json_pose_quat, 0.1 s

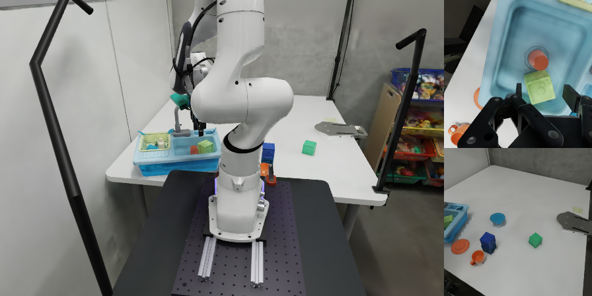R 430 213 166, 0 1 -100, 85 53 1, 63. Camera -662 -32 725, 86 11 -50, 13 -99 0
{"arm": {"position": [0.430, 0.213, 0.166], "rotation": [0.002, -0.487, -0.873, -0.005], "gripper": 0.063}}

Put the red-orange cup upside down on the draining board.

{"arm": {"position": [0.429, 0.224, 0.146], "rotation": [0.002, -0.467, -0.884, 0.005], "gripper": 0.062}}
